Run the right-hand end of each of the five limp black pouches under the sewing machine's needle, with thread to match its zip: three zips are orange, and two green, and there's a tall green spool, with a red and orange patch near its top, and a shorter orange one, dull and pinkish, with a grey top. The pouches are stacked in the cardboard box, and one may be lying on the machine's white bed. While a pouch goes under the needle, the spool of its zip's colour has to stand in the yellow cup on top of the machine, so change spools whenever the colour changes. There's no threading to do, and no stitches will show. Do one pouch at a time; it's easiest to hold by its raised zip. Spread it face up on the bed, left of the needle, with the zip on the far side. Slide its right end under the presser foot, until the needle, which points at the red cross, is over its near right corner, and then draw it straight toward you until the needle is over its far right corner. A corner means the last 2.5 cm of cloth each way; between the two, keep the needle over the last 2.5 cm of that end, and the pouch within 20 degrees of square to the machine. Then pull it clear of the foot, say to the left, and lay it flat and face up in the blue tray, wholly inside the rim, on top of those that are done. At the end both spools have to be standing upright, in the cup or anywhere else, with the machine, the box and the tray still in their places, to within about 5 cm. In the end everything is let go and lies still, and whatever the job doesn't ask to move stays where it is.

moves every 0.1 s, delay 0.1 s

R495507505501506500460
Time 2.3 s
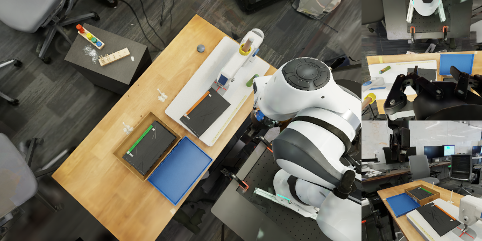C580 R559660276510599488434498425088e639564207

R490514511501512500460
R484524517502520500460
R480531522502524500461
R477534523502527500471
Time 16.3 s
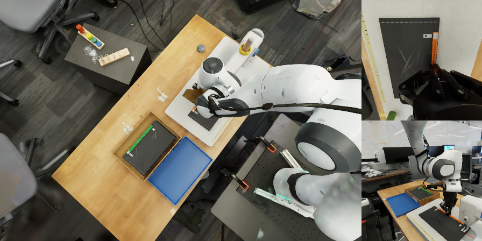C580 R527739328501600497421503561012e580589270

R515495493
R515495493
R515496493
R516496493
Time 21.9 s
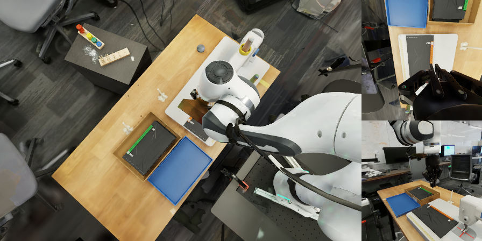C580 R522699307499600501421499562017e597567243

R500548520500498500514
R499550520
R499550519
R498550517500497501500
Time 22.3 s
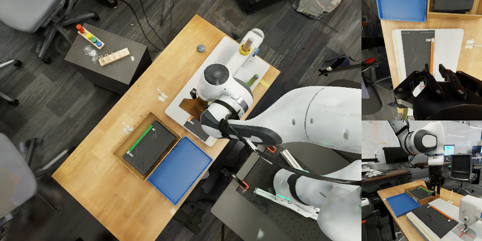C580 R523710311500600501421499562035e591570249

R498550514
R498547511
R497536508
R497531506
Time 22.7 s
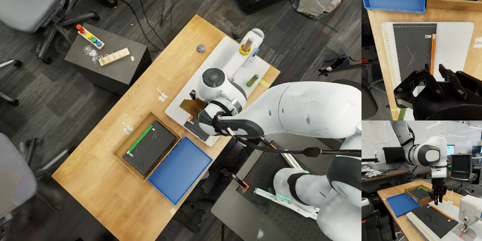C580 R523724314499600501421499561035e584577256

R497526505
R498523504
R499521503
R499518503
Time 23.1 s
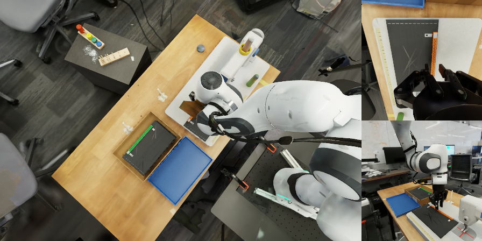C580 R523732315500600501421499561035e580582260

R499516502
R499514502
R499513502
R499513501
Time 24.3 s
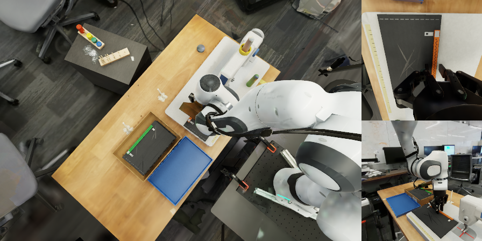C580 R522739316499600501420499560035e576586263

R501503499
R501503499
R501503499
R501500499
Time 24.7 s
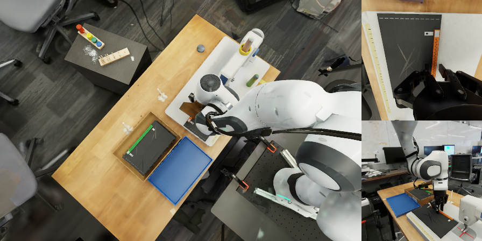C580 R522739316499600501420498560035e576586263

R501496499
R501496499500500500492
R501496499500500500492
R501496498500500500494
R501495497
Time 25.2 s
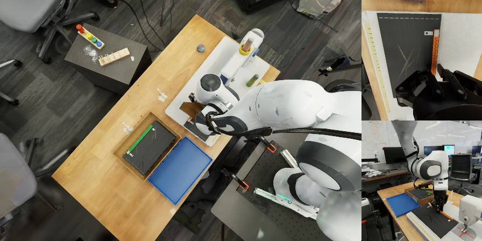C580 R522739316499600501420498560027e577586263

R501495497
R501495497
R501495497
R501495497
R501495497
R501495497
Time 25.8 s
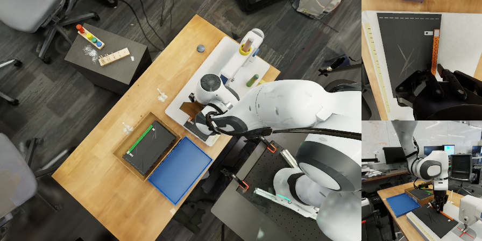C580 R522739316499600501420498560027e577586263

R501495497500500500486
R501495497500500500486
R501496497500500500489
R501497497
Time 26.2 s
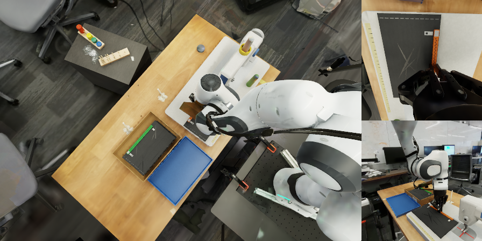C580 R522738316498600501420498560013e577586263

R501498498
hold
hold
hold
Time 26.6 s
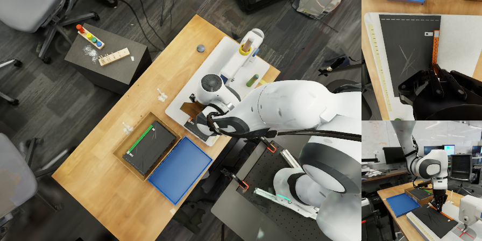C580 R522737316498600501420498560013e577585262

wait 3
R500503500
R500505500
R500505501
R500504501
R500504501
R500504501
R499504501
R499504501
R499504502500501500486
R499504502500501500486
R499503502500501500490
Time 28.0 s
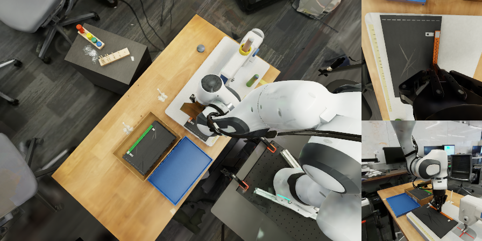C580 R523738315499600501420498560010e577585262

R499503502
R499503502
R499503502
R499503502
R499503502
R499503502
R499503502
R499503502
R499503502
R499503502
R499503502
R499503502
R499503502
R499503502
R499503502
R498497502501500500536
R498491502501500500536
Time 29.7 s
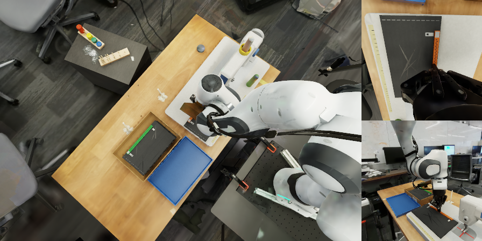C580 R523738315498600501420498560001e577585262

R497487502501500500533
R497484503501500500523
R498484502501501500514
R500485502500501500505
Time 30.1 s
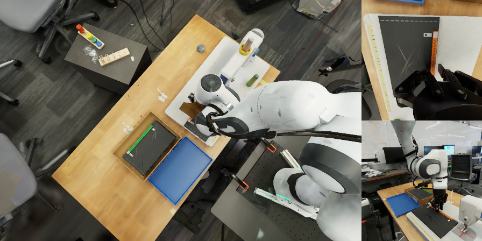C580 R521737316498600501420497560033e577585262

R502486500
R503487500
R503487499
R503488499
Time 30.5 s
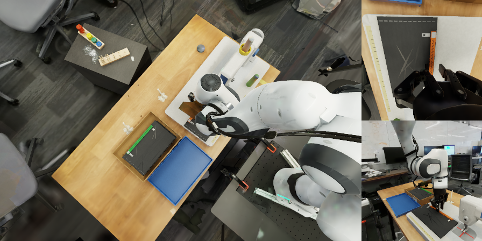C580 R521737316497600502420497560035e577585262

R503489499
R504491498
R504495497
R504499497
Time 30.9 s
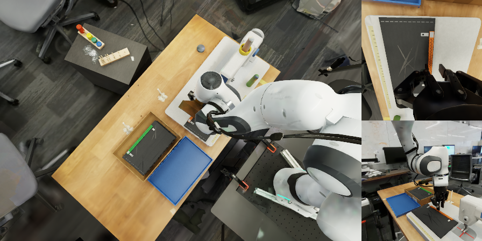C580 R521734317497600502420497560035e578584261

R503501497
R502502498
hold
hold
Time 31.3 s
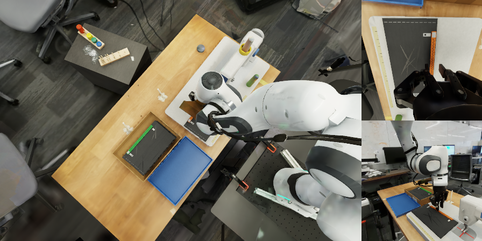C580 R522733316498600501420498560035e579583261

R498500501
R498500501
R498500501
R499500502
R499500502
R499500502
R499500502
R498500501
R498501501
R498501501
R499501501
R499501501
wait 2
R499504501
R499508500
R499508500
R499511500
R499513500
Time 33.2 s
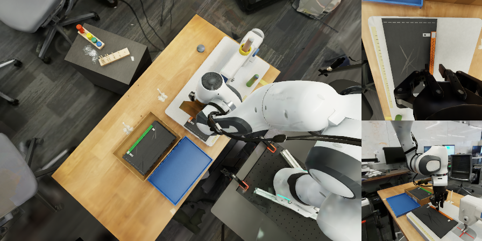C580 R522734316498600501420497560035e579583261

R499513500
R499514500
R498515500
R497512501
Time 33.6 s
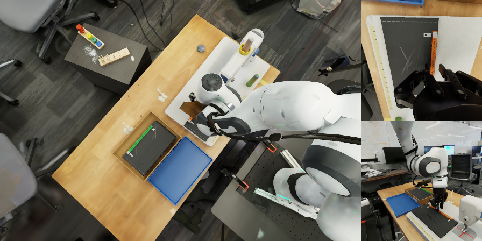C580 R522735316498600501420497560035e578584261

R497510501
R497508501
R497506501
R497506501
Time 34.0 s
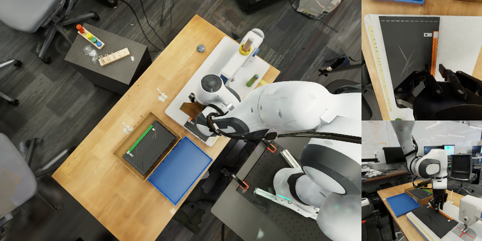C580 R522737316498600502420497560035e577585262

R497506501
R498506501
R498504501
R499502500
hold
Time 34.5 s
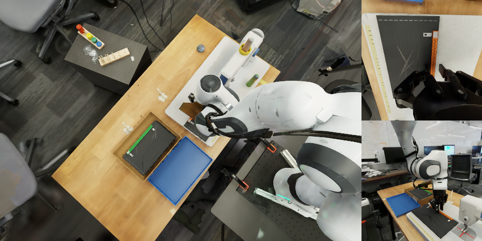C580 R522739316498600501420498560035e576586262

hold
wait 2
R501499499500500500492
R501498499500500500492
R501498499500500500480
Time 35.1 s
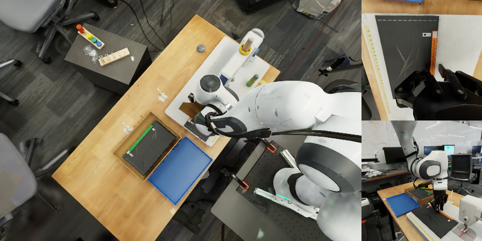C580 R521739316498600501420498560033e576586262

R501498499500500500486
R501498499500500500489
R501498499
R501498499
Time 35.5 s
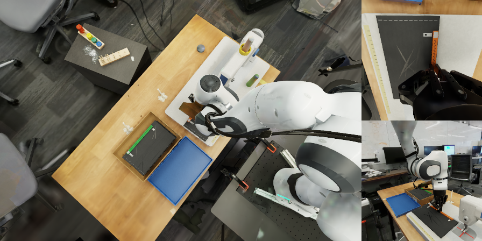C580 R521739316498600501420498560013e576586262

R501498499
R501498499
R501498499
R501498499
R501499499
R501501499
R502504498
R502504498
R501504499
R501504499
R501503500
R501503500
R501503499
R500503499500500500486
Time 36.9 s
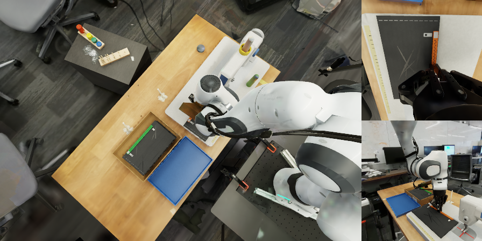C580 R521739316498600501420498560013e576586262

R500503500500500500486
R500503500500500500488
R500503500500500500488
R500503500500500500488
R500503500
R500503500
R500503500
R500503500
R500503500
R500503500
R500503500
R500503500
R500503500
R500503500
R500503500
R500503500
R501492499
R501481498499500499490
R503467495499500498490
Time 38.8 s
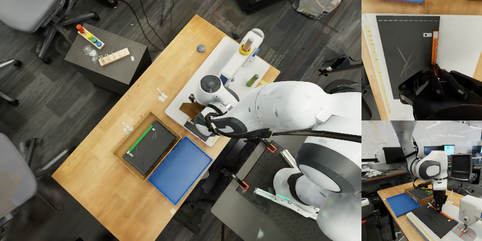C580 R521739316498600502420497560012e577586262

R506454492498500497490
R511442487498501497490
R516434483498501497490
R522426478499500497490
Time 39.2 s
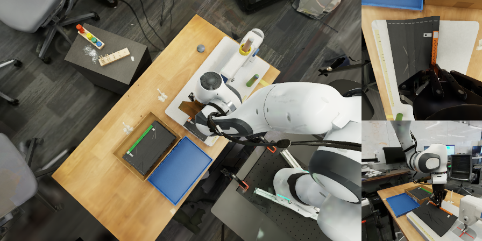C580 R521729314498600501421498561012e581580258

R527421473
R527424466
R525428461
R519444456
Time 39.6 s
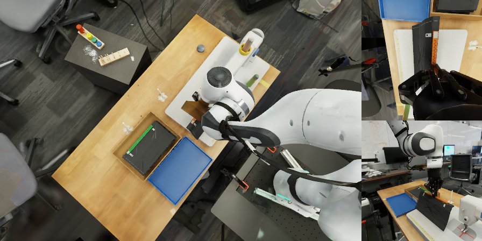C580 R524712309499600500421499561012e590571248

R513458454500500498490
R507474453
R502484454
R498490455501501498490
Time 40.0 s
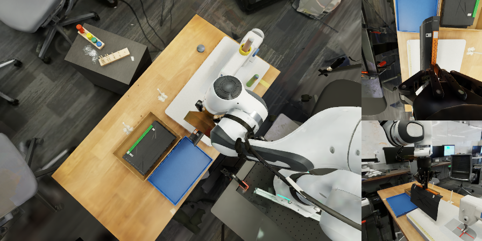C580 R526700296498600499421499561012e602564237

R495492456
R493492457
R492492458502501498490
R491492459
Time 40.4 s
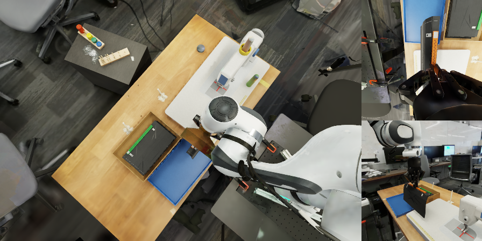C580 R524700279500600498422501562012e604562233

R490492460
R490492460502501500490
R490492460
R489492460
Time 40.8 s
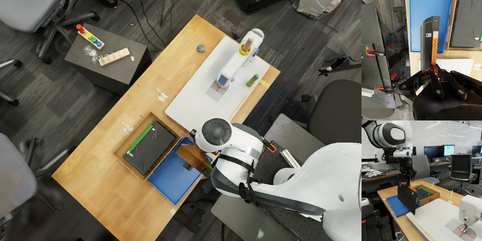C580 R520700265501600498423502563012e605562229

R488492459502501501490
R486493459
R485493459502502501490
R485493459502502501490
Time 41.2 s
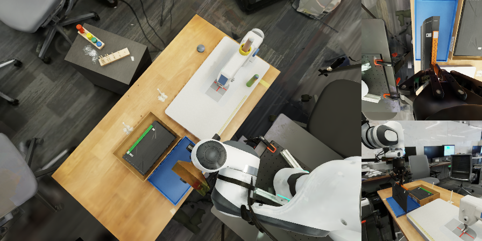C580 R517701252502600498423502564012e605562227

R485493459
R484497459
R482500460501502501490
R480512467
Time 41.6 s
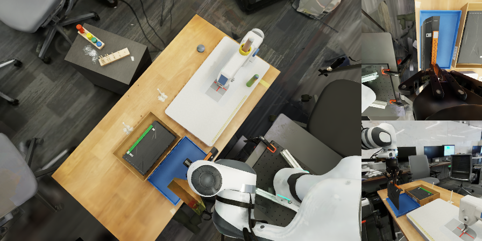C580 R514701238502600499424502565012e604562224

R478523473
R478534487
R477542498
R474544508
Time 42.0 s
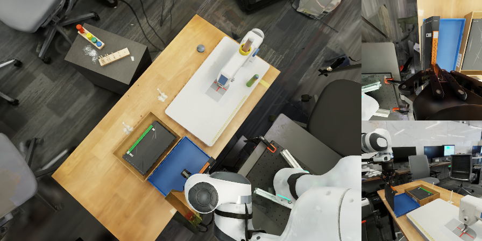C580 R512707229501600499425501566012e598563225

R471544515
R466541522
R463538526
R460537527
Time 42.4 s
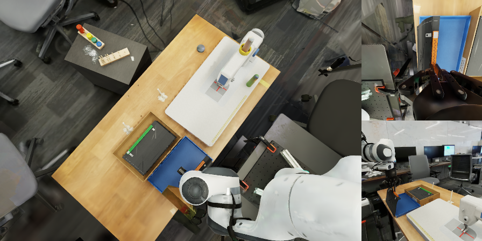C580 R508719232501600499425502566012e585569230

R459536527
R459536527
R460536527
R468527522
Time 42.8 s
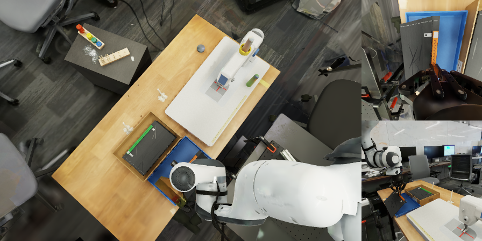C580 R501728237501600498426502567012e575575234

R470525520
R472522519502497501490
R473520519502497501490
R477516517502497501490
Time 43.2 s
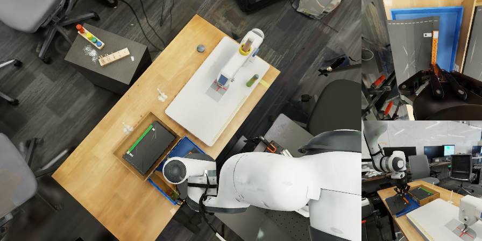C580 R495736242501600498427502568012e567582238

R480514515502497501490
R482513514501496501490
R483511513501496501490
R484510513502496501490
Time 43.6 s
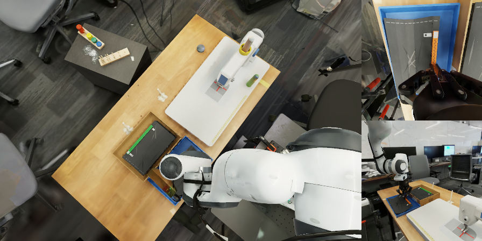C580 R491741244501600498427502568012e563586239

R485510512502496501490
R486510512502496501490
R487511511501496500490
R488509510501496500490
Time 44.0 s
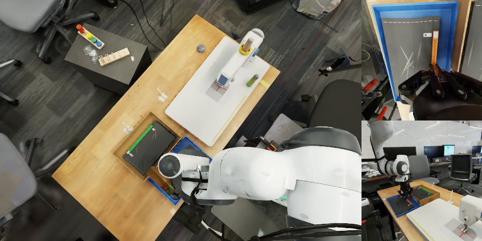C580 R490743246501600498427502568012e561589240

R489506510501496500490
R490504509502496501490
R491502509502497501490
R491501509502497501490
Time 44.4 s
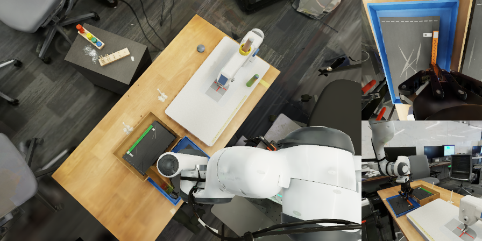C580 R489745246501600498427502568012e560590241

R492501508502497500490
R493501507501497500490
R495502504
R498501502
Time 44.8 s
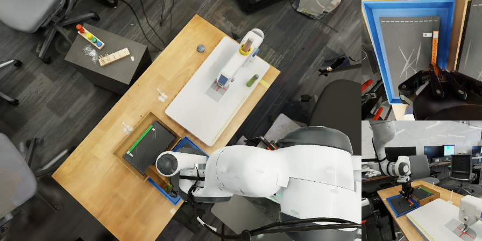C580 R487745248500600499425500567012e560591241

hold
hold
R503499500
R503499500
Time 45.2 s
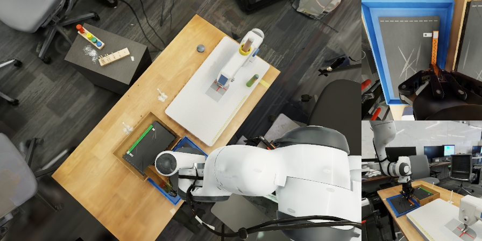C580 R486745248500600500425500566012e559592241

R503499500
R502499500
R501498500
hold
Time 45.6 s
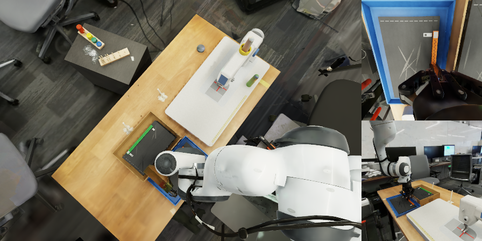C580 R486745248501600500425501566012e559592241

hold
hold
hold
hold
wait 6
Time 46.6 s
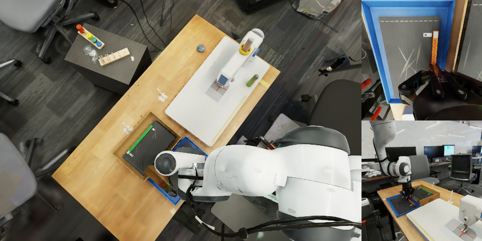C580 R486745248501600500425501566012e559591241

hold
hold
hold
R501500499500500500514
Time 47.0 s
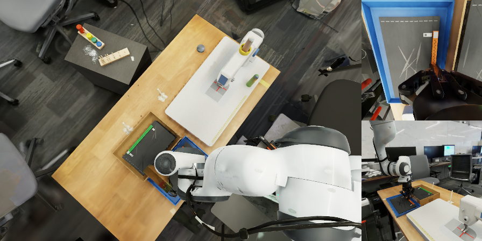C580 R486745248501600500425501566012e559591241

R501499499500500500510
R501487499500497500510
R502476499500494500500
R504457503500489500500
